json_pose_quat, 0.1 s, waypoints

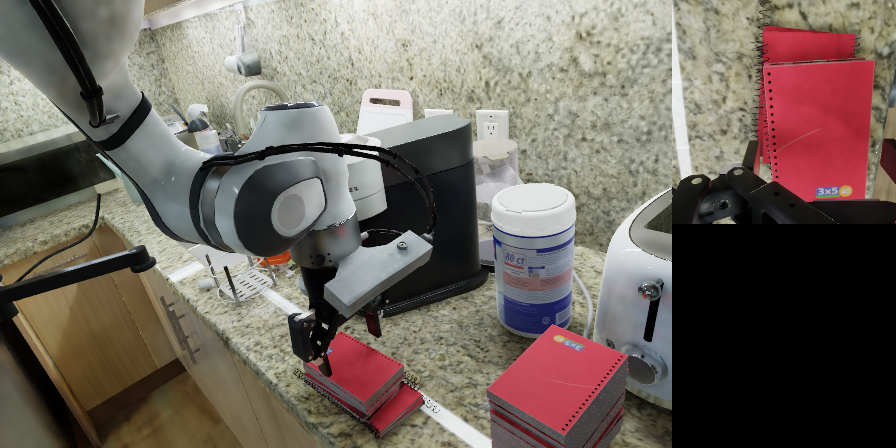R 541 77 74, -1 0 -100, -100 -4 1, 88. Camera 302 -333 498, 48 76 -43, 77 -60 -20
{"arm": {"position": [0.541, 0.077, 0.074], "rotation": [0.002, 0.720, -0.694, -0.002], "gripper": 0.088}}

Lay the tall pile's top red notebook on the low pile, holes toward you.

{"arm": {"position": [0.544, 0.049, 0.144], "rotation": [0.002, 0.581, -0.814, -0.002]}}
